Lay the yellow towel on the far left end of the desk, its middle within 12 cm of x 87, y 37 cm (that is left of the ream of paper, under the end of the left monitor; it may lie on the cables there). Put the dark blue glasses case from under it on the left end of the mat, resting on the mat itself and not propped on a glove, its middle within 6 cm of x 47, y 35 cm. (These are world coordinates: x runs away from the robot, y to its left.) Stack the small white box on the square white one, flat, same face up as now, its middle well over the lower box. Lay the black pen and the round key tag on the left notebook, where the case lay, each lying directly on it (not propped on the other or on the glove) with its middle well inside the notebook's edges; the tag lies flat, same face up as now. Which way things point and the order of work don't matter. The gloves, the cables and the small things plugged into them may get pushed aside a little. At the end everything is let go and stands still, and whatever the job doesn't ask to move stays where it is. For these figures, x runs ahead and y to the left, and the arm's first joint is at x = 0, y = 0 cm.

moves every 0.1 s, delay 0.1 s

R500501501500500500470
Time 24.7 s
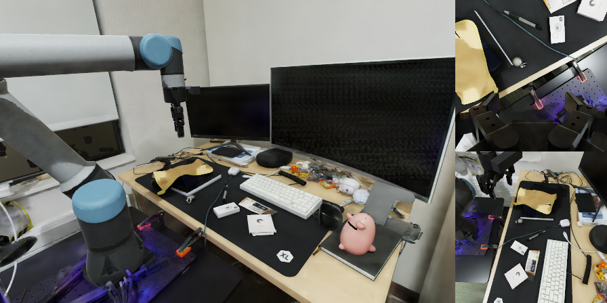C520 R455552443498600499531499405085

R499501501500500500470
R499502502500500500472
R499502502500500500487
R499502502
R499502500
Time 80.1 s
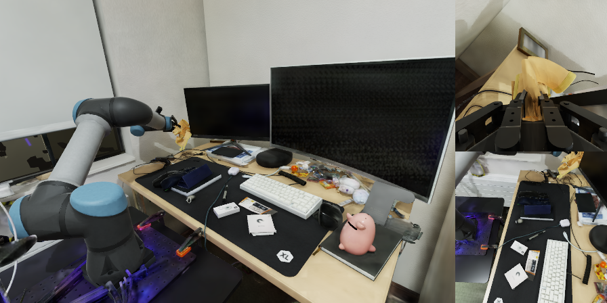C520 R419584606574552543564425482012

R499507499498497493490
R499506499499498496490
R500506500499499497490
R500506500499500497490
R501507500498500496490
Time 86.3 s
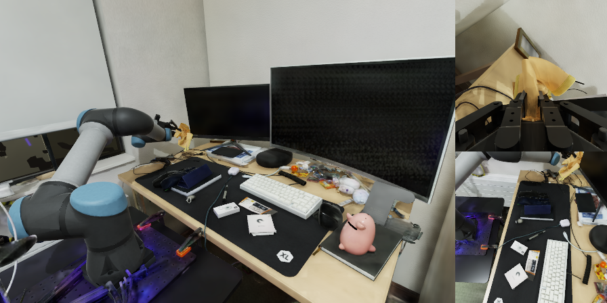C520 R419590606580540545550414489012

R505500500
R505500500
R505500500
R505501499
R505501499
R505501499
R505500499
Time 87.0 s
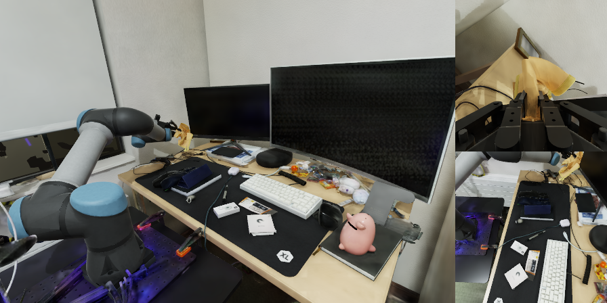C520 R419590606580540545550414489012

R505500499
R505500500
R505500500
R505500500
R505500499
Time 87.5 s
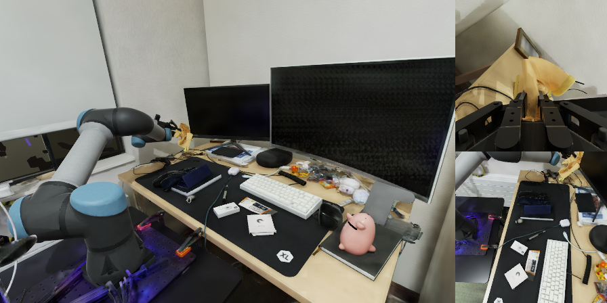C520 R419590606580540545550414489012

R505501499
R505501499
R505500499
R505500499
R505500499
R505500499
R505500499
R505500500
R505499500
R505500499
R505500499
R505500499
R505499500
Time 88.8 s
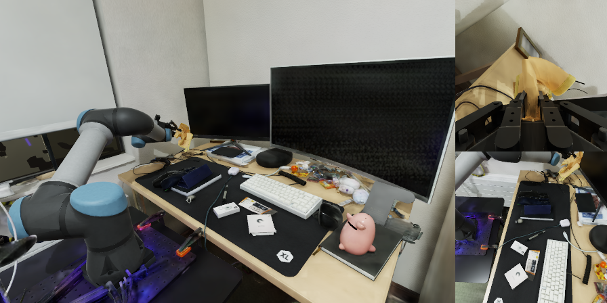C520 R419591606580540545550414489012

R505499499
R505499499
R505500499
R505499500
R505499500
R505499500
R505500499
R505500499
R505500500
R505499500
R505499500
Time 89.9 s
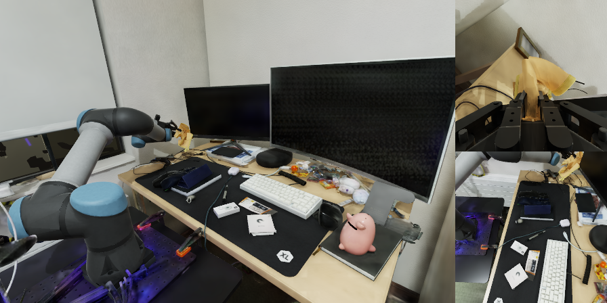C520 R419590606580540545550414489012

R505500499
R505500499
R505500499
R505499500
R505499500
R505499499
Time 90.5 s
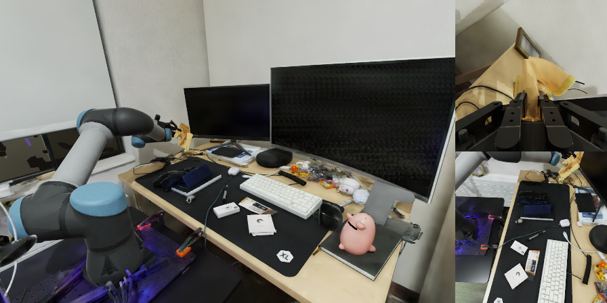C520 R419590606580540545550414489012

R505500499
R505500499
R505499500
R505500500
R505500500
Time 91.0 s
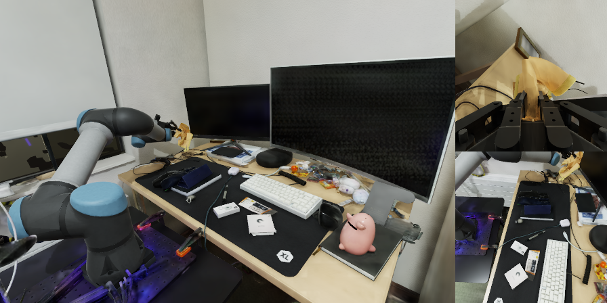C520 R419590606580540545550414489012

R505500499
R505500499
R505500499
R505500500
R505500500
R505500500
R505500499
R505500499
R505500499
R505500500
R505500500
R505500500
R502501497501501503490
R499503495502502507490
R499502495502502507490
R500503498502502506490
R501505501501502505490
